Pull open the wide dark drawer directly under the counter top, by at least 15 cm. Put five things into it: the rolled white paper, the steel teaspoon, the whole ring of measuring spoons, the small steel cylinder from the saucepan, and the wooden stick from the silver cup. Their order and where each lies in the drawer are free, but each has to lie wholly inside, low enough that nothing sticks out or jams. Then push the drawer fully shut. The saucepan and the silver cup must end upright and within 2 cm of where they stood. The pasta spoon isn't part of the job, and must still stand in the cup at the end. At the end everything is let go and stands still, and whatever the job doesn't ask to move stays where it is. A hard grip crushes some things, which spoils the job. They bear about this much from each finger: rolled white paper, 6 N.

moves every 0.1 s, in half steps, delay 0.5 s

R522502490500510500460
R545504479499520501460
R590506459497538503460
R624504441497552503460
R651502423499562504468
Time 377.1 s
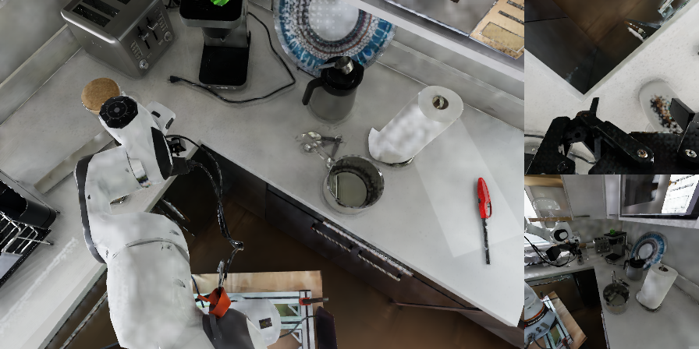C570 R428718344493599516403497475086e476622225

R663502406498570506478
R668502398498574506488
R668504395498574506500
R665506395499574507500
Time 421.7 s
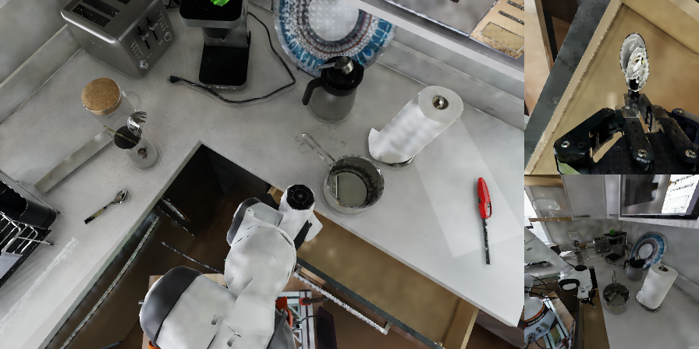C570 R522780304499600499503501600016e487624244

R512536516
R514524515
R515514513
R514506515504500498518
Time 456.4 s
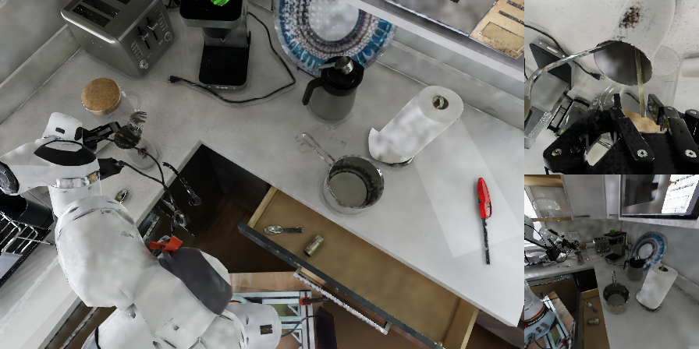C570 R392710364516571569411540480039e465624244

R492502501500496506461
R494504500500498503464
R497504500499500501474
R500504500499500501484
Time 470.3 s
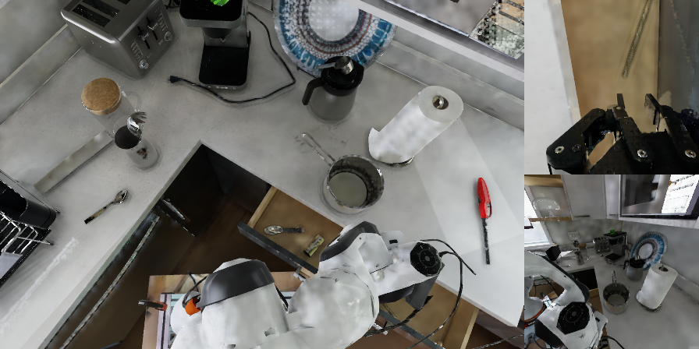C570 R581759271501600498447499415032e494624230

R325432565501446499500
R330436563499456499500
R332440563499468499500
R331446561499476499500
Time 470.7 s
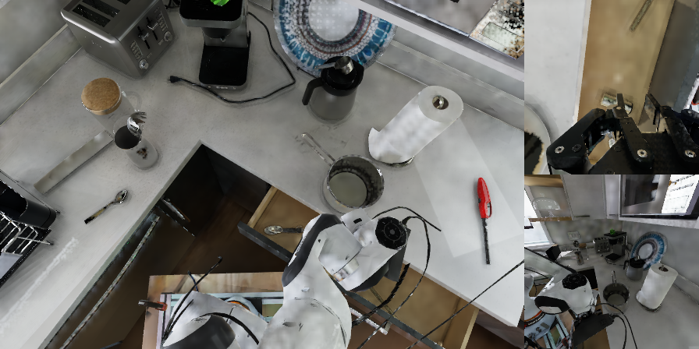C570 R560751284499600499470499405032e486624215

R328450562497482500500
R326456552497482500500
R324462542497484500500
R322470527497482500500
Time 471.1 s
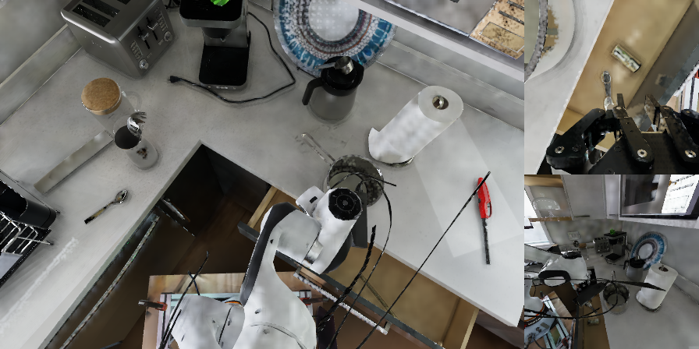C570 R535741297500600501495501400032e481628202

R321474515496482502500
R320480501494480500500
R320486493496478499500
R319490481496478499500
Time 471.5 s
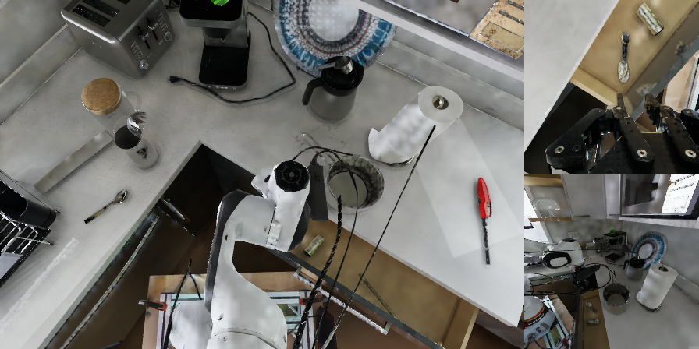C570 R508734309500600502508502400032e482630197

R320494474496478499500
R322498468496480499500
R324504464496480496500
R324510464496480496500
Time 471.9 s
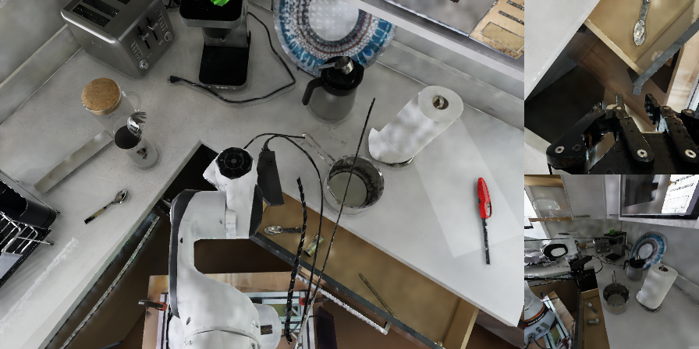C570 R479732312499600502520502402032e485630196

R321514464497480497500
R320516471496478499500
R317518477496478499500
R314518499494478498500
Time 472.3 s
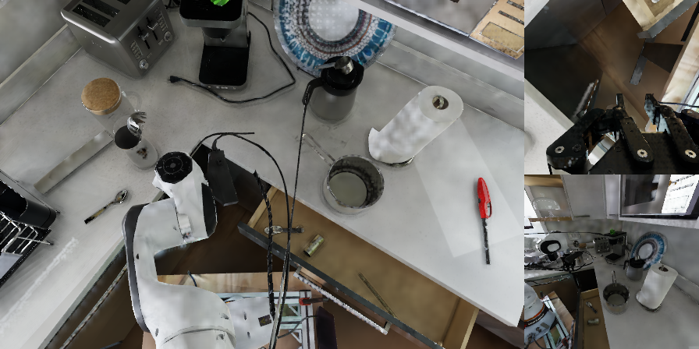C570 R450731308499600502534502406032e488629198

R310518516494476498500
R316518543494476498500
R325520565493478496500
R355518580494482495500
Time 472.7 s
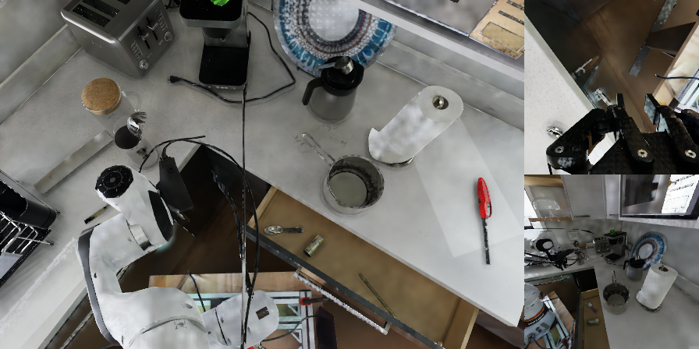C570 R420733301499600503548503412032e485626208

R378518587495484493500
R410516578497488495500
R435512565497492495500
R464508543500496494500
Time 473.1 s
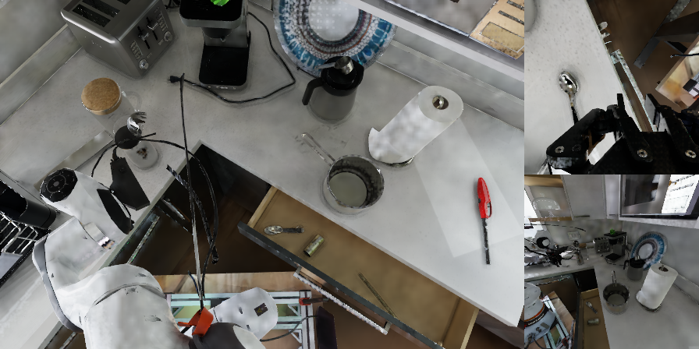C570 R397733302498600502559503419032e477623222

R486504528501498493500
R501500517501500493500
R508498512502500491500
R510498509502500491500
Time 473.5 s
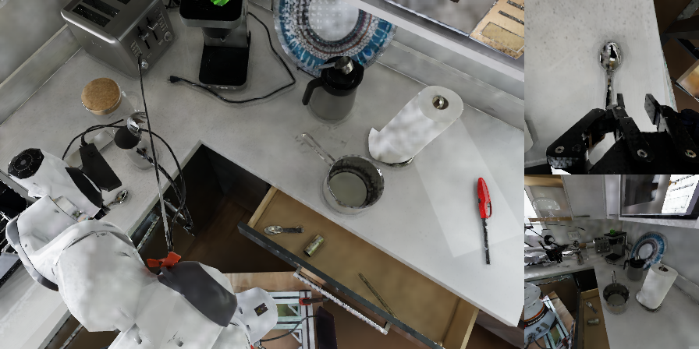C570 R379735313497600500565502424032e467624240

R512500508501500490500
R510502506501502493500
R506502505
R504502504
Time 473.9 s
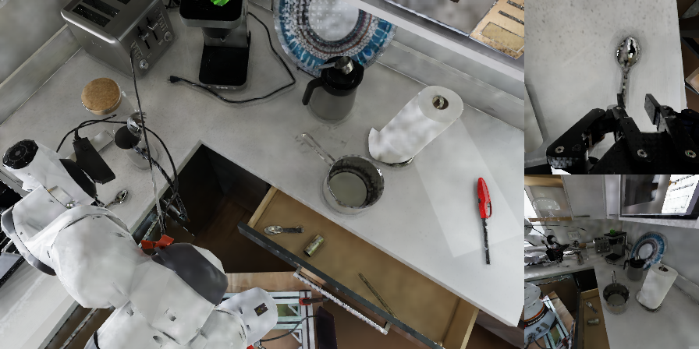C570 R377736315496600499566502425032e465624244

hold
hold
hold
hold
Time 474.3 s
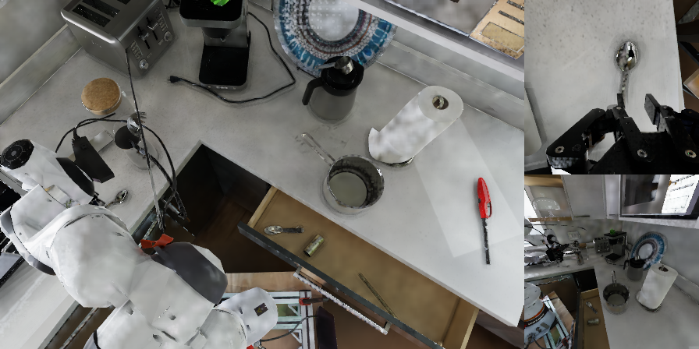C570 R378735315500600500566501425032e464625244

hold
R494522498
R490542496
R489566498
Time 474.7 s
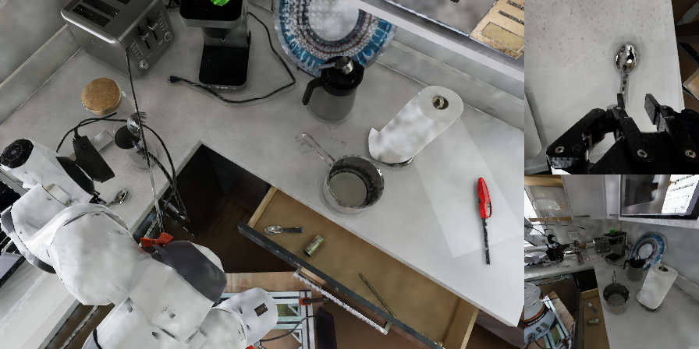C570 R378736316500600500565500424032e464625245

R487582499
R489578501
R493566499
R494550500
R496538499
R496534499
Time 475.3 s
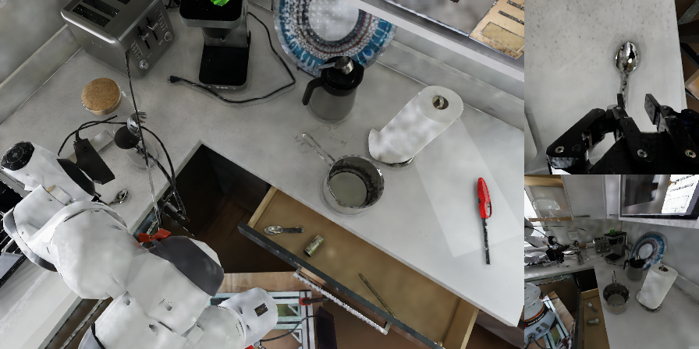C570 R377743315502600499565498424032e462626248

R499532499
R499526499
R500518497
R499512499
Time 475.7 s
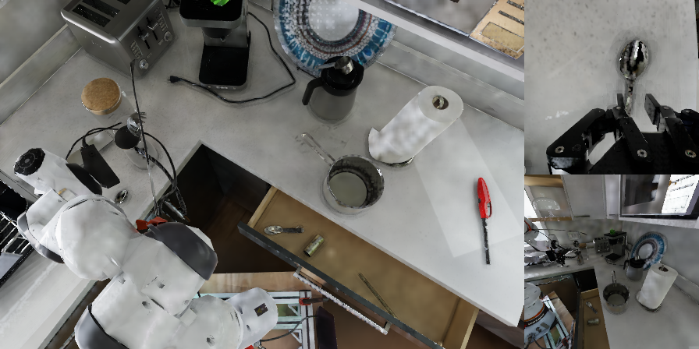C570 R377750315502600499565498424032e460628253

R499506499
R500506497
R500506497
R503506497
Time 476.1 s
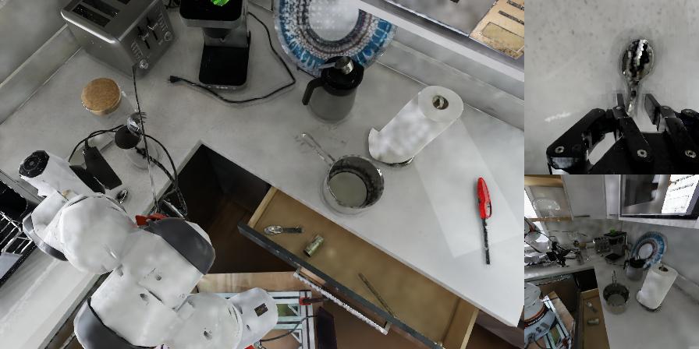C570 R377754315502600499565498424032e459628254

R503502497
hold
R503496500
R504494501
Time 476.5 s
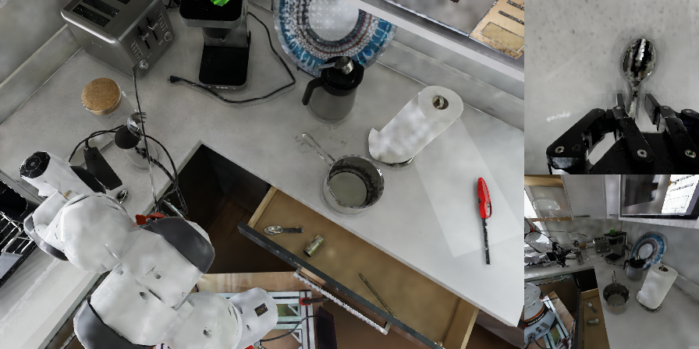C570 R376754316501600499565499424032e459628254

R506494502
R504496501
R503498500
hold
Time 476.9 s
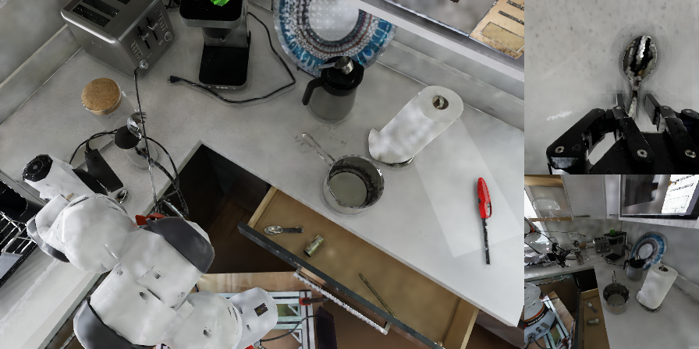C570 R376755315500600500566500424032e459628254

hold
hold
hold
R500500500499498499468
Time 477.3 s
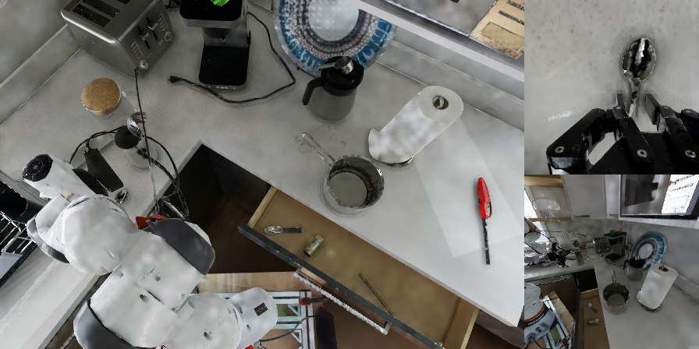C570 R377754315500600501565500424032e459628254

R500500500499498499468
R500500500499498499471
R500500500499498499481
R500500500499498499491
R500500500499498499492
